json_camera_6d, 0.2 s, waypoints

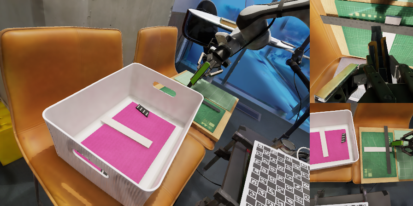R 214 -137 789, -73 68 5, 66 72 -21, 32. Camera 440, 27 -76 -60
{"arm": {"position": [0.214, -0.137, 0.789], "rotation": [0.180, 0.124, 0.976, 0.660, 0.720, -0.213], "gripper": 0.032}}

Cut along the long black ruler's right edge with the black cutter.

{"arm": {"position": [0.215, -0.133, 0.791], "rotation": [0.182, 0.123, 0.976, 0.657, 0.723, -0.214], "gripper": 0.000}}
